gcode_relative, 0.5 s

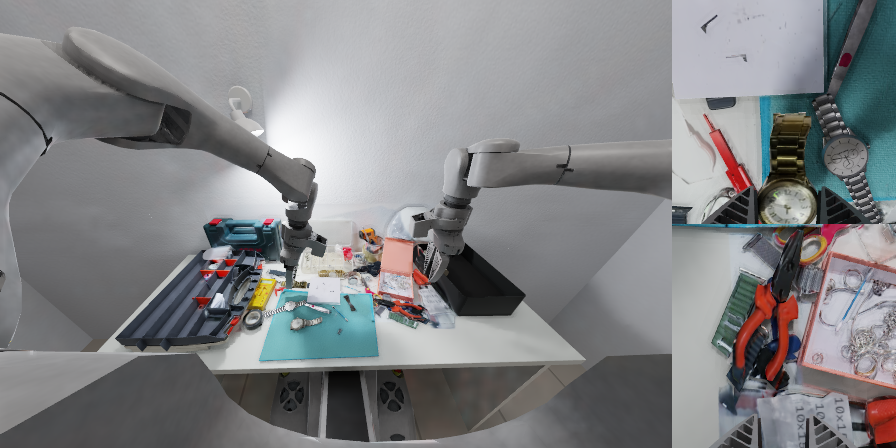R 189 -269 155, 0 0 -100, 100 -4 0, 26. L 231 181 81, 1 20 -98, -100 6 0, 36. Base. Camera -238 24 585, 86 0 -50, 0 -100 0

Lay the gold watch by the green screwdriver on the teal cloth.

T2 G91 G1 X-45.9 Y-19.9 Z1.2 A0.2 B-0.4 C2.8 S28.9
